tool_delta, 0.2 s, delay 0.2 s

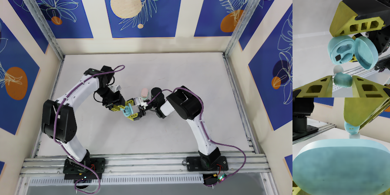R -112 882 441, -94 2 -34, -34 -19 92, 58. L -137 821 431, 47 87 -18, 88 -45 14, 19. Camera 961, -1 86 52, 100 1 0

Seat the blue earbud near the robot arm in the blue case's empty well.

R500500500500500500460 L504506495500502502496
